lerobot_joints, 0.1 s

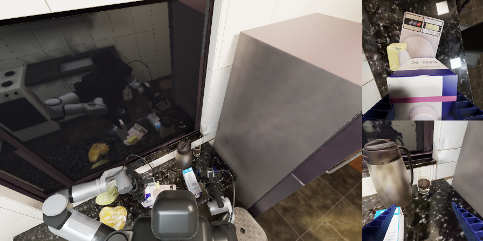R joints 9 -20 5 -135 -11 40 -82, 443 -215 182, 96 16 -25, 17 -99 1, 103. L joints 74 125 87 -135 104 60 102, 276 187 209, 8 -26 -96, -97 -26 -1, 75. Camera -59 -53 1253, 67 0 -74, -1 -100 -2
{"right_j1.pos": 9.3, "right_j2.pos": -19.8, "right_j3.pos": 5.1, "right_j4.pos": -135.3, "right_j5.pos": -10.9, "right_j6.pos": 39.8, "right_j7.pos": -82.0, "right_grip.pos": 100, "left_j1.pos": 74.3, "left_j2.pos": 125.3, "left_j3.pos": 87.1, "left_j4.pos": -135.5, "left_j5.pos": 104.3, "left_j6.pos": 60.3, "left_j7.pos": 102.5, "left_grip.pos": 72}

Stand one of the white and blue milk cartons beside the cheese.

{"right_j1.pos": 9.3, "right_j2.pos": -19.8, "right_j3.pos": 5.1, "right_j4.pos": -135.3, "right_j5.pos": -10.9, "right_j6.pos": 39.8, "right_j7.pos": -82.0, "right_grip.pos": 100, "left_j1.pos": 75.1, "left_j2.pos": 126.3, "left_j3.pos": 86.4, "left_j4.pos": -135.2, "left_j5.pos": 103.1, "left_j6.pos": 59.4, "left_j7.pos": 101.9, "left_grip.pos": 55}
